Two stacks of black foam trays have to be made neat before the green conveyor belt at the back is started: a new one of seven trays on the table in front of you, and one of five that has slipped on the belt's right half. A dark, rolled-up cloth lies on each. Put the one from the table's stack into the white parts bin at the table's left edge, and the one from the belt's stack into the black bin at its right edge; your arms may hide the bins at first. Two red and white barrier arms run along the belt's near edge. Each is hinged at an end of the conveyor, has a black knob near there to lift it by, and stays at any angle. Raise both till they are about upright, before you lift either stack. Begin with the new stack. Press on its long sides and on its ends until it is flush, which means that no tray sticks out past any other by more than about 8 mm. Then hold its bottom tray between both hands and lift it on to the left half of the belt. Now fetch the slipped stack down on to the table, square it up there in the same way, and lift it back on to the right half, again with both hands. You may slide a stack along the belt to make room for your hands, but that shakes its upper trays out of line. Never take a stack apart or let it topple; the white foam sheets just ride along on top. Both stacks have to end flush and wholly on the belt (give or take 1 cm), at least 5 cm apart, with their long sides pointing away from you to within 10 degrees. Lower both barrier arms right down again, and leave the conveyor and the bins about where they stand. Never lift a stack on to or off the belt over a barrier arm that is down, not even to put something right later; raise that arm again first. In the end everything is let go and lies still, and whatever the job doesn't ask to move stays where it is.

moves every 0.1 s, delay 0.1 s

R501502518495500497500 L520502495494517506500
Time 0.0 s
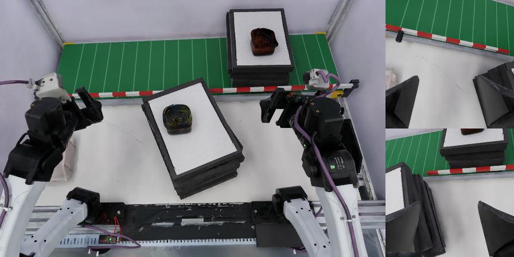C563 R549661357483529594596527509083 L414666359494539592597480515083

R503503537491500493500 L539504491488533513500
R504504553487500491500 L553501489486544517500
R506502560487500490500 L559492489487549516500
R507497558490500490500 L558488488490549515500
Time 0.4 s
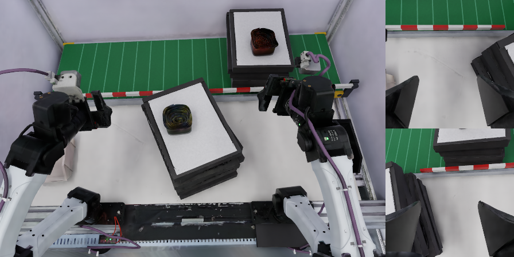C563 R549665368485544589597523505083 L424669358512551585599490492083

R507493555493499490500 L555486486491548513500
R508489554495499491500 L556487484492549512500
R510492555495500491500 L555487483493549511500
R511497557494500490500 L555489483494550510500
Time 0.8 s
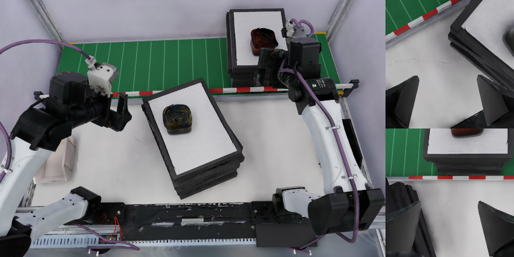C563 R549668385487555582599517504083 L439667357536563569589498454083

R512500557494500490500 L554489481494551509500
R512501557495500490500 L554487480495551507500
R513502557495500490500 L554488479495552506500
R513500560498500491500 L556489484496547504500
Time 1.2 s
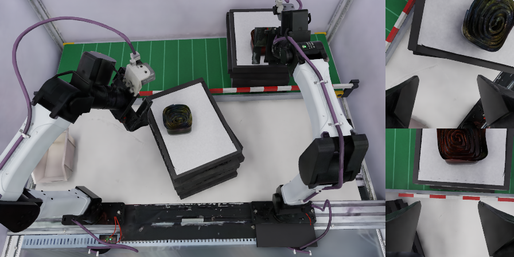C563 R550671405490563577599510504083 L457667355554574540559501419083

R512498563500500492500 L557488489497543502500
R511496541501501494500 L539489490499530500500
R510494519501501495500 L520490490499519498500
R509491500501501496500 L503490487500510498500
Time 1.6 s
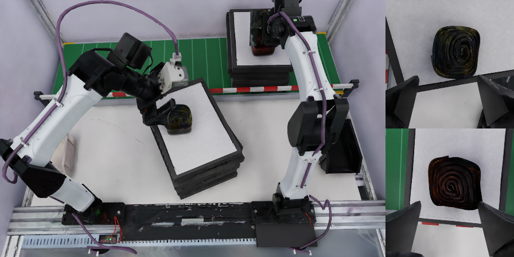C563 R551675426493566575600505505083 L476667354560579512521498402083

R508485497502501497500 L500486489500506496500
R508484499503501498500 L502485491501505496500
R507483499504501498500 L502485493501504495500
R506487500503501498500 L502486494501503496500
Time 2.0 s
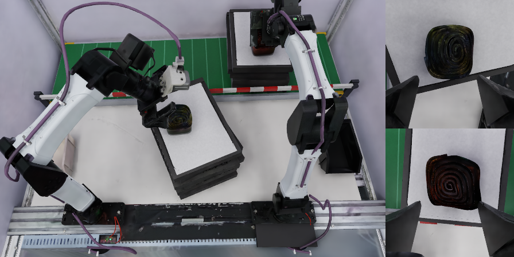C563 R552674426494567574600503505083 L476667353560580508516498401083

R504491499 L501491496501502497500
R502492498 L500494497
R500493499 L499497498
R500496498
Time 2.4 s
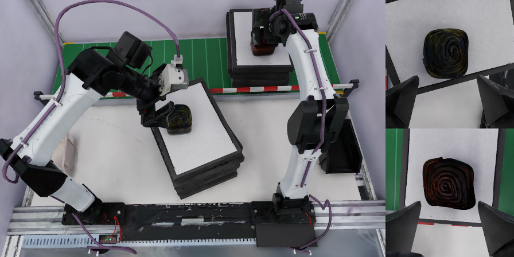C563 R553673426495566575600502505083 L476664351563578507513498401083

R500496498
R500496498
R500496498 L500502501
R500498499 L500502501
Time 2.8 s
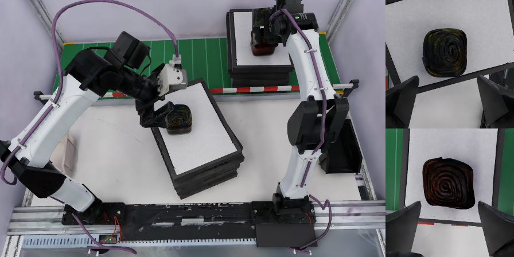C563 R553672426496566575600501505083 L476663351563577507513498401083

L500502501
L500502501
R499503500 L500502501
R499503500 L500502501
R499503500 L500502501
R499503500 L500502501
R499502500 L501502501
R499502500 L500502501
R499502500 L500502501
R499507509502500500500 L509508507502499498500
R498512518504500500500 L518514512504499496500
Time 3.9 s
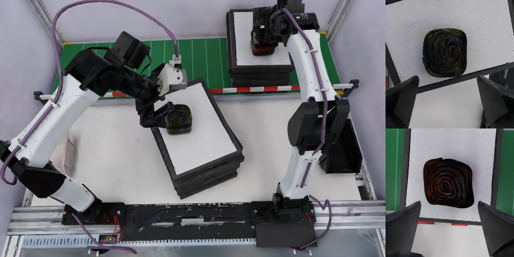C563 R553671425496565576600501505083 L476663351563577507513498401083

R498512518504500501500 L517513512504499496500
R498516520504500500500 L517513510504498497500
R497519521 L515510509504498497500
R497523520 L513513507503498498500
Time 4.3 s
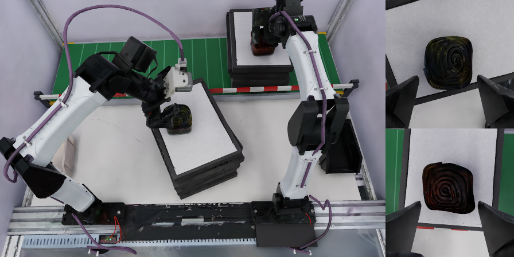C563 R553673428495563577600502505083 L480669353564576508513499401083

R498525518499500500500 L509513504502498499500
R498525517 L506510503501498499500
R498526514 L505509501501499500500
R498524513498500500500 L503507500
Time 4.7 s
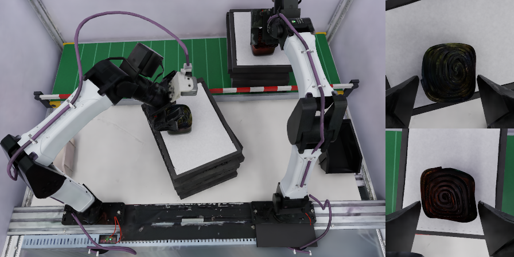C563 R553676430495563577600502505083 L482673353564577507513499401083

R498522511 L503507499501499500500
R498522511498500500500 L502508499500499501500
R498524511 L502507499
R498524511497500500500 L502505499
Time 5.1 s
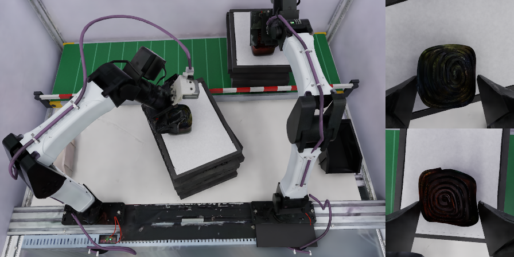C563 R553678431495563577600502505083 L483676353563577506512498401083

R498522510497500500500 L501504500
R498520509
R498516508 L501498502
R498514508 L501498501
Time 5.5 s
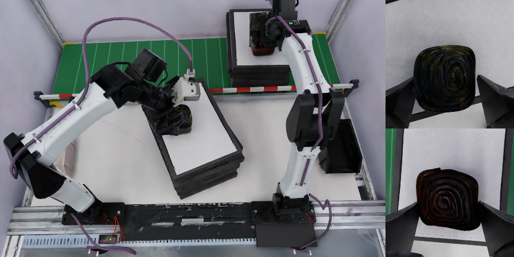C563 R553681431495564576600502505083 L483678352563578505512497401083

R498514508 L500498501
R498513507
R498508505
R499501503
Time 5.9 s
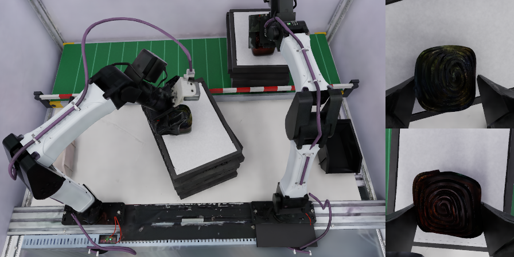C563 R553684433496566575600502505083 L483677353563577507513498401083

R500497502
R501497501
R500497500
R500498500
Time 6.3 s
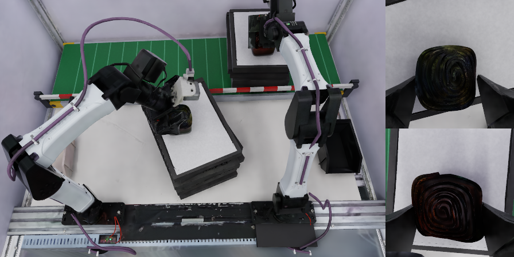C563 R553685434496566575600502505083 L483677353563577508514499401083

R500498499
R500498499
R500498499
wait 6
R500500497499500500460 L498502498498500502460
R500503495497500500460 L496504496497500503460
R501492488496499500460 L490492494496498504460
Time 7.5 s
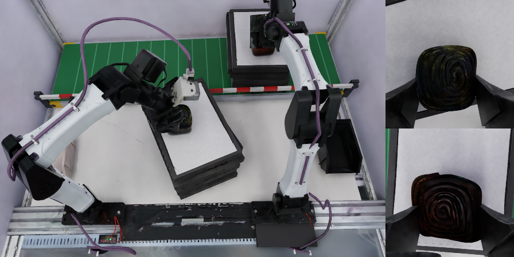C563 R553685434496566575600501504068 L483677353563577508514499401067

R501482480494499500460 L484481492494497505460
R508477467492497499460 L468475493493490505460
R515475458491496499460 L455475497493485505460
R527482443490495499490 L436488499492476507490
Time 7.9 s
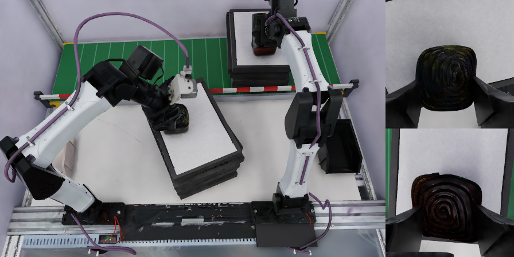C563 R553682430496569572600501504064 L480673351561579507516496401063

R539484433489494499490 L423492500492471507490
R546492424489494499490 L414501498492467507490
R546502421487493499490 L410514495490465509490
R545517421486492500490 L409527495488463510490
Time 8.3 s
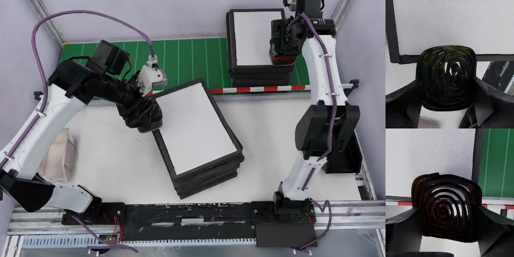C563 R568677413498575566600499504064 L458670353554582520544493410063

R543525424485492500490 L412533496488463511490
R542532426485492501490 L413537496489462511490
R541534429486492501490 L414538496489462511490
R540535430488492502490 L414537496491462510490
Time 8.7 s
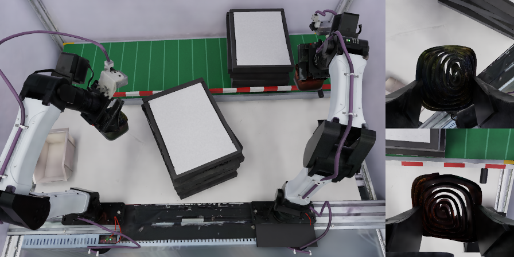C563 R586684391500583556600498503064 L430681353536589529576490436063

R540535430489493502490 L414536498493462510490
R539535431490494502490 L414536500496462510490
R537534433492495501490 L414534501498463510490
R531535442493495502490 L421533502499468510490
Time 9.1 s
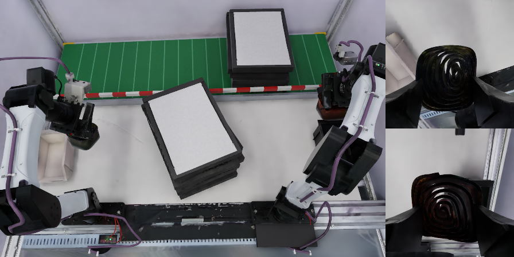C563 R604694369502589546600498500064 L403693351515594530596493475063

R526535450495496502490 L429533503500472509490
R519533466498496502490 L446535503499480507490
R514533478501497501490 L458536502499485505490
R507532492503497501490 L474533502500491503490
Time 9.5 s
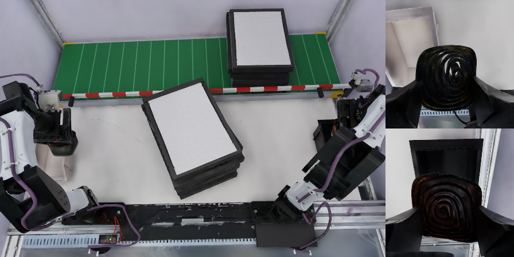C563 R615705353503592538600498497064 L384704350500595531600499503063

R502531501504497501490 L483532503500494502490
R498531505504496501490 L489533502500497502490
R497532506504497502490 L489542502498497501490
R491535501502497505490 L493549496495497499490
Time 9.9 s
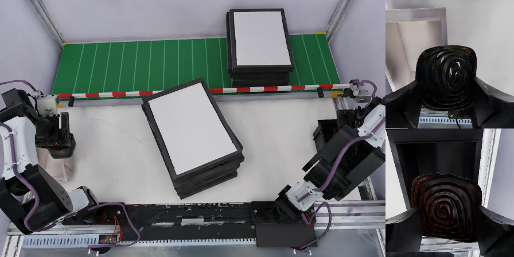C563 R617714351505592539600495497064 L381708350496594535600501508063

R485538496499497508490 L498555489490498497490
R486530496499497508490 L500546488490498497490
R488520498500497507490 L498543490491498497490
R491510501501498506490 L498543490490498497490
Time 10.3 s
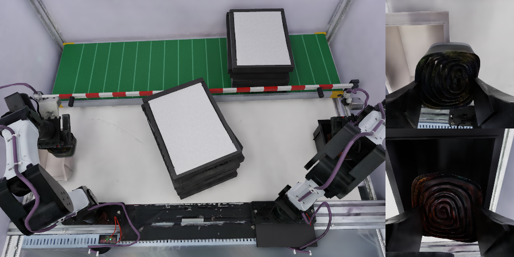C563 R615722349503593537600497498064 L380711350495593536600502508063

R491507501502498505490 L499543490490498496490
R490507500501498506490 L498543489490498497490
R489507499501498506490 L498543489490498497490
R490507498500498506490 L498543489490498497490
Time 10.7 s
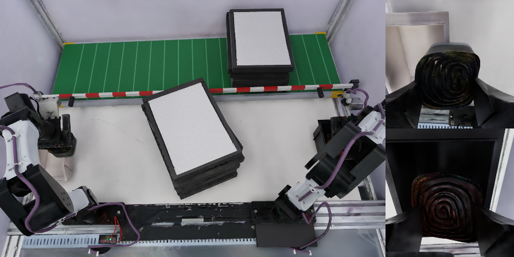C563 R615723350503592539600497498064 L380711350495593536600502508063

R492506498499498505490 L498543489490498496490
R494504498499499503490 L498543489490498496490
R495502498 L498542489489498497490
R497500497 L498542489489498497490
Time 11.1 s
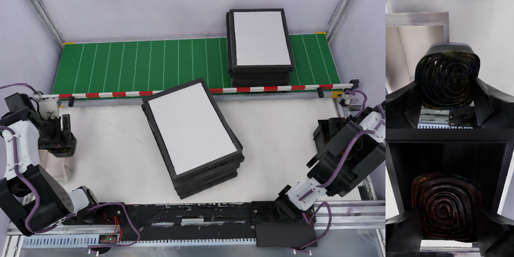C563 R614724350499592539600501499064 L380711350495593537600502508063

R498499498 L498542489489498497490
R499499499 L499542489489499496490
L499542489489499496490
L499542489489499496490
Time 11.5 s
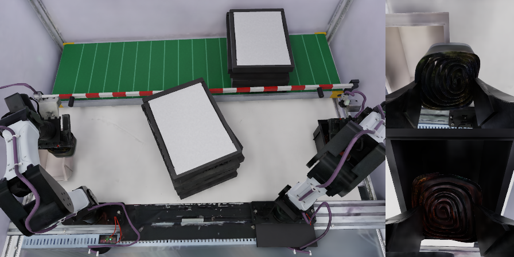C563 R613725350498592539600502499064 L380712350495593537600502509063

L499542489489498496490
L498542489489498497490
L498542489489498497490
L498542489489498497490
L499542489489499496490
L499542489489499496490
L499542489489499496490
R500500500 L500500500500500500490
hold
L499499500
L499502500
L498502499
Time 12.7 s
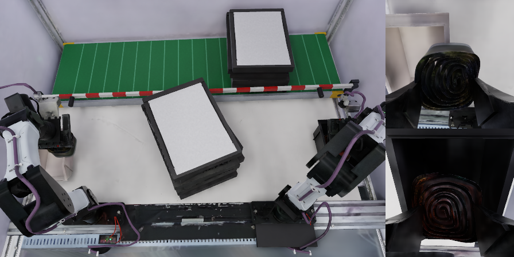C563 R613725349498592538600503499064 L380711351495593537600502509063

L498502499
L498502499
L498493494495501498490
L497483489492502496490
L487479488491502496490
L476477489491502497490
L469486491492501497490
L469495493492502497490
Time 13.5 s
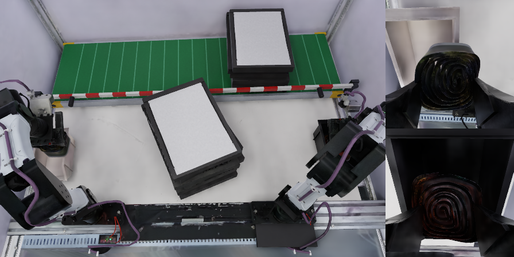C563 R613725349498592538600502499064 L375706349496595532600501509063

L474507495494502497490
L478512498496501498490
L484517502500501500490
L486522507
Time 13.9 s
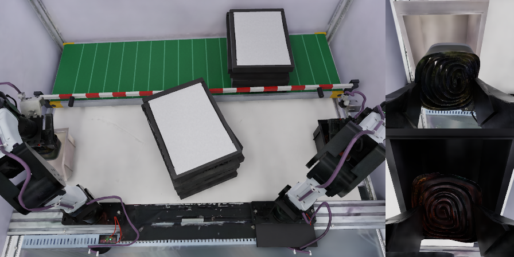C563 R613725350499592539600502499064 L368709347498597526599500510063

L490527506503501502490
L493529503
L494524502
L495518501500500499490
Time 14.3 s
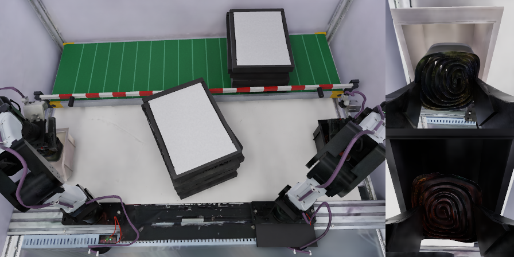C563 R613725350499592539600502499064 L367716348496596527600501510063

L497514499
L499513496498500497490
L501513494498500497490
L501512494497500497490
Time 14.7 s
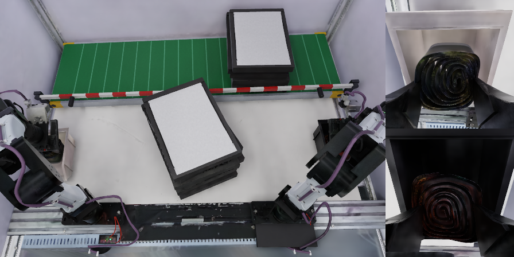C563 R613725350499592539600502499064 L366720348496596527600501510063

L502512494497500497490
L502512493497500496490
L501510494497500497490
L501508495498500497490
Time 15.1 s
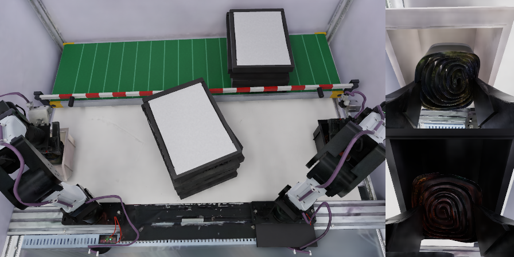C563 R613725350499592539600502499064 L367722347498597525600500510063

L500506496
L499505496
L499504496
L500504496
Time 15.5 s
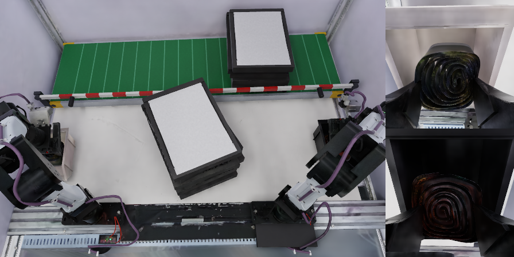C563 R613725350499592539600502499064 L367723347498597525600500510063

L500504497
L502503498
L502501499
hold
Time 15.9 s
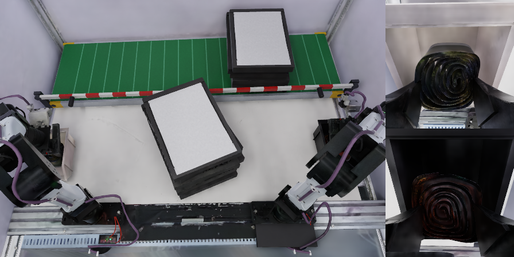C563 R613725350499592539600502499064 L367724346499597524600499510063

hold
hold
R499499499499500501514 L503500497499500499514
R499499497499500502511 L504500495498500498511
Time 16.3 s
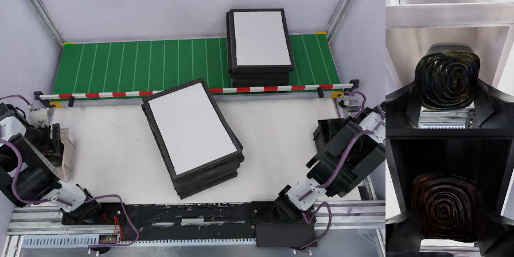C563 R613725350499592539600502499064 L367724347499597525600498509063

R497489496499500503510 L505490494497499498510
R496479496498500503500 L506480494497499497500
R497466503501501501500 L501468506502496500500
R502456511506503499500 L495456520509493504500
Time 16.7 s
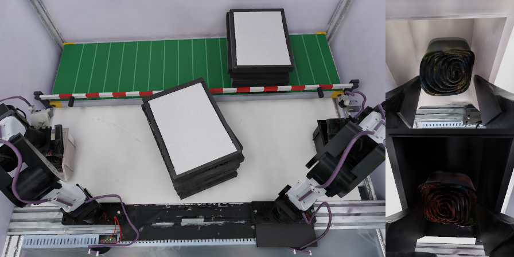C563 R612723349497593538600503499074 L369723345502598522599495510073

R505453525513505494493 L488449544521489509494
R506455536519507492493 L486447562531487513494
R503460551528507490486 L490451579541486516487
R504462564535507487490 L491455592548486518490
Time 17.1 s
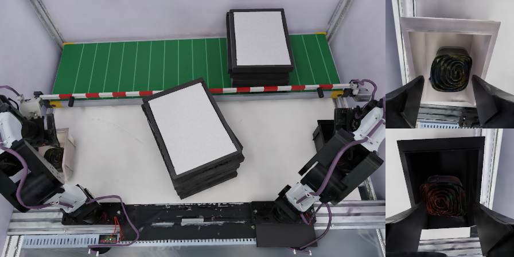C563 R615711354507588547600496493067 L366713353494593535598500518066

R499469568540507486483 L500464588550490516484
R495474567541507487489 L507471580549493514490
R493476565542506488487 L512471566547497515488
R495474563542506488494 L514466557546501516494
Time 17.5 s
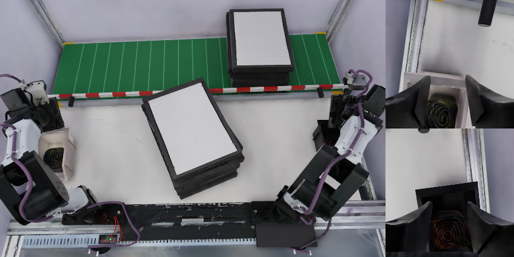C563 R611706369519568571598488485049 L370711373481573566597504523049

R498477557540507488500 L512462545544500518500
R500479551538507488500 L509460537543498518500
R504487545533508490500 L503467532537493515500
R508496540528509493500 L498473528532489513500
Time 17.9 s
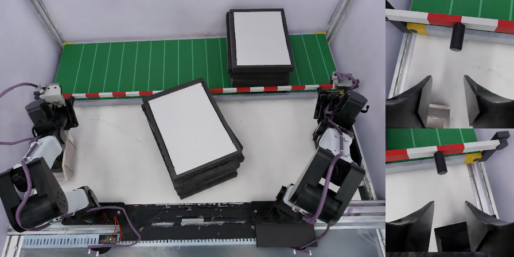C563 R606707381524546586597487479044 L377713381479552583598508520044

R511503537520509496500 L491482532524486509500
R513506536515509497500 L489494532518485505500
R511505538509506498500 L490498535511488502500
R509506540504503499500 L492499537507492501500
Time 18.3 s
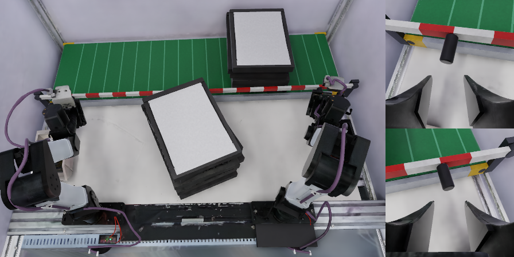C563 R605716391531534589595489472044 L379719387470540587595513527044

R509495533504502498500 L493484534509494501500
R509487524506502497500 L493471530512496502500
R507487513505502497500 L494468522513496502500
R505490510504502498500 L495470518512496502500
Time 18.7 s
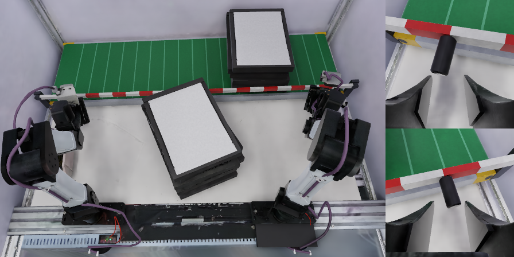C563 R606719397531534589595489471044 L378724391468543584595514529044

R505490510504501498500 L495470518512496502500
R505491510504501498500 L495470518512496502500
R504491509504501498500 L496473516511497502500
R503494507503501499500 L498481510508498501500
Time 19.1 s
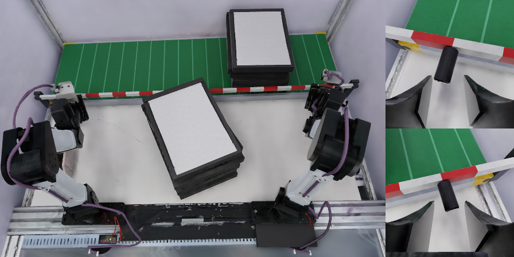C563 R607718398532532589595489470044 L377721394466538586594513531044

R501497504 L499490504504499501500
R501499502 L500496501
L500498500
hold
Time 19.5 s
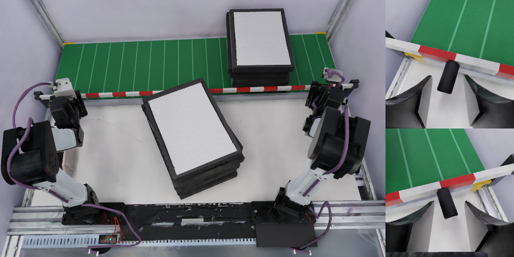C563 R608716400533530589594489469044 L376717395464533587593512534044

hold
hold
R499502498499500500460 L501501499499501500460
R499504498498500500460 L501503498498501500460
R503479502502500498468 L497480502502500501470
